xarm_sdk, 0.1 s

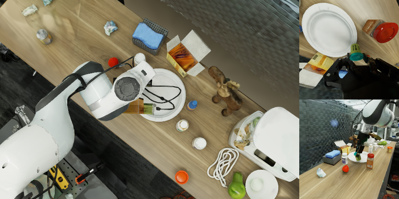R 588 38 85, 20 20 -96, -69 72 1, 50. Camera 451 -186 1212, 11 11 -99, 72 -69 0
arm.set_servo_cartesian([588.3, 37.7, 85.4, 179.6, 16.3, -136.6])
arm.set_gripper_position(514)

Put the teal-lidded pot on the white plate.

arm.set_servo_cartesian([610.5, 13.5, 93.3, 179.5, 27.5, -130.5])
arm.set_gripper_position(105)
